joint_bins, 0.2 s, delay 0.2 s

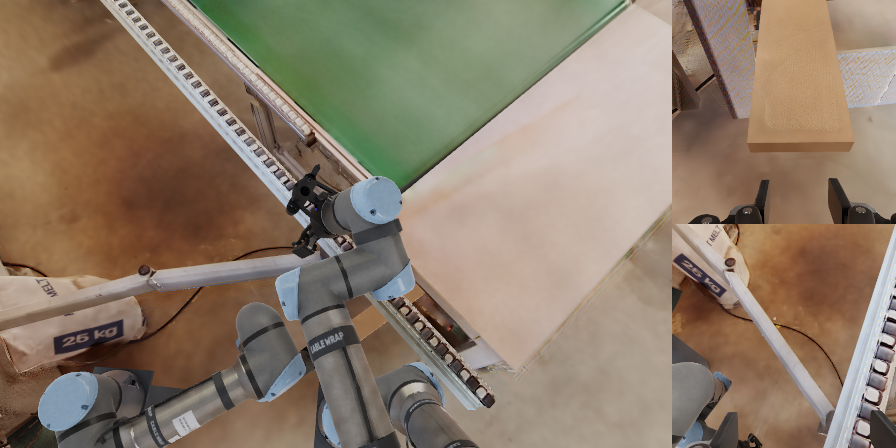R joints -66 -64 -118 -66 110 -40, 379 -184 766, 18 46 -87, 92 -38 -1, 87. L joints -147 -186 -97 54 94 -5, 226 -252 34, 42 -52 -74, -78 -63 -1, 43. Camera 21 -275 1606, 41 2 -91, 6 -100 0

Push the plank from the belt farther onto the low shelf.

128 128 128 128 128 128 255 128 129 130 125 128 128 128
